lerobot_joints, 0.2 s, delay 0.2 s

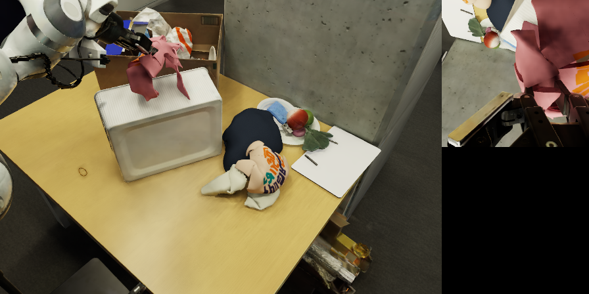R joints 55 33 -21 -70 -29 127 44, 703 443 458, 68 -15 -71, -5 97 -25, 30. Camera 223 -261 950, 51 47 -72, 68 -73 0
{"j1.pos": 55.0, "j2.pos": 33.3, "j3.pos": -21.4, "j4.pos": -69.6, "j5.pos": -28.9, "j6.pos": 127.4, "j7.pos": 43.7, "grip.pos": 34}

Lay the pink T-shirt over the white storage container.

{"j1.pos": 55.5, "j2.pos": 33.4, "j3.pos": -21.5, "j4.pos": -72.5, "j5.pos": -30.3, "j6.pos": 129.3, "j7.pos": 46.1, "grip.pos": 0}
